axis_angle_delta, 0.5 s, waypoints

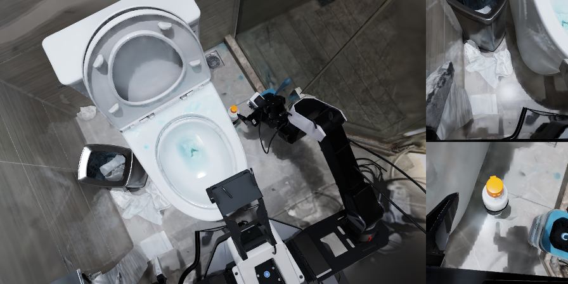R 477 -233 351, 72 23 -66, 32 -95 1, 101. L 137 321 569, 82 -1 -57, -2 -100 -1, 101. Camera 245 38 1352, 16 -8 -98, -43 -90 0

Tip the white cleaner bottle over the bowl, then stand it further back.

right position: -0.8 1.4 -6.6; rotation: 0.20 0.50 0.84 1.5
left position: 0.0 0.0 0.0
